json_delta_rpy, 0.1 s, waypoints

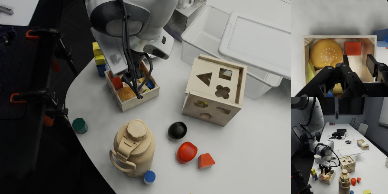R 389 0 76, -32 3 -95, -39 91 16, 37. Camera 432 -387 663, 4 45 -89, 100 -7 1

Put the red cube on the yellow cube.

{"arm": {"position": {"x": -5.4, "y": 0.8, "z": -14.1}, "rotation": {"roll": -0.2, "pitch": -0.2, "yaw": 0.0}, "grip": 0.44}}
